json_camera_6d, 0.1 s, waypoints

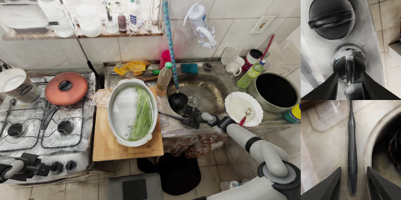R 187 110 842, -65 16 74, 32 -83 46, 36. L -528 318 688, -6 48 87, -16 86 -48, 32. Camera 799, 6 -47 -88
{"right": {"position": [0.187, 0.110, 0.842], "rotation": [-0.688, -0.533, -0.493, 0.316, -0.831, 0.458], "gripper": 0.036}, "left": {"position": [-0.528, 0.318, 0.688], "rotation": [0.986, 0.167, -0.028, -0.159, 0.860, -0.485], "gripper": 0.032}}

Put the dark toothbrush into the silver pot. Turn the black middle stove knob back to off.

{"right": {"position": [0.187, 0.111, 0.842], "rotation": [-0.692, -0.534, -0.486, 0.314, -0.829, 0.463], "gripper": 0.000}, "left": {"position": [-0.528, 0.317, 0.688], "rotation": [0.986, 0.164, -0.025, -0.156, 0.861, -0.484], "gripper": 0.000}}
